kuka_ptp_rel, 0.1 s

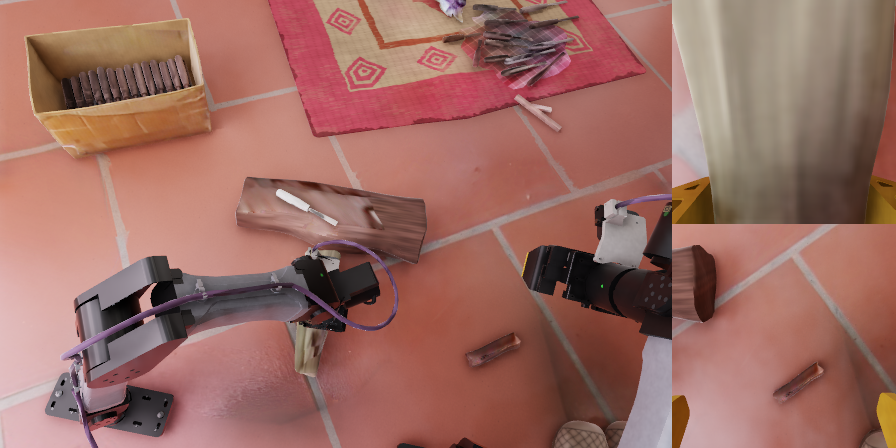R joints -13 77 98 -82 -6 -10, 280 -348 323, 50 -1 -87, -2 -100 0, 93. L joints -57 112 76 -47 -8 -59, 227 -8 43, 19 -3 -98, 4 -100 3, 64. Camera 1 1 865, 45 -2 -89, 18 -98 11

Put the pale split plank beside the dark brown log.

L: PTP_REL {A1 0.06, A2 -0.08, A3 -0.01, A4 -0.11, A5 0.14, A6 0.12}
L: GRIP(43.6)
